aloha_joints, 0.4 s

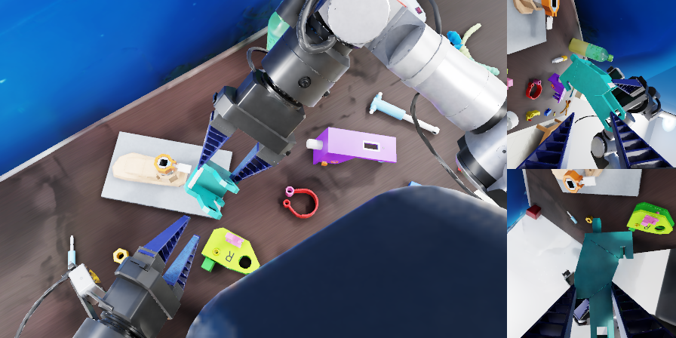R joints -35 -40 13 -98 -96 87 -10, 331 -52 223, -8 78 -63, -74 -47 -48, 45. L joints 20 24 -9 -135 78 49 42, 278 24 220, 52 -81 -27, 40 -4 91, 48. Camera 136 6 878, 25 -15 -96, -52 -85 0
[0.343, 0.412, -0.153, -2.348, 1.360, 0.859, 0.741, 0.47, -0.613, -0.698, 0.232, -1.717, -1.680, 1.519, -0.179, 0.44]

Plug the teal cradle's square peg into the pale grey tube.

[0.396, 0.365, -0.139, -2.312, 1.523, 0.858, 0.637, 0.48, -0.613, -0.698, 0.232, -1.717, -1.680, 1.519, -0.179, 0.00]
